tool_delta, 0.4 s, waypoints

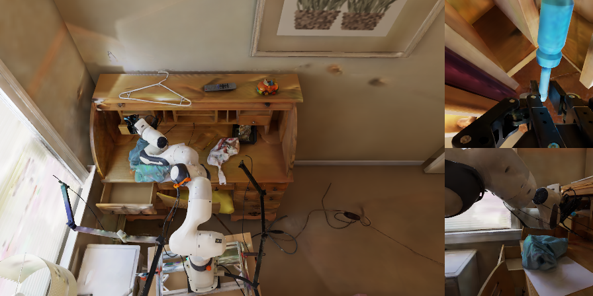R -587 1376 1148, -75 16 64, -31 78 -55, 14. Camera 1838, 0 83 56, 100 -1 0

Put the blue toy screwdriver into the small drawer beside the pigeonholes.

R502498499500500502486
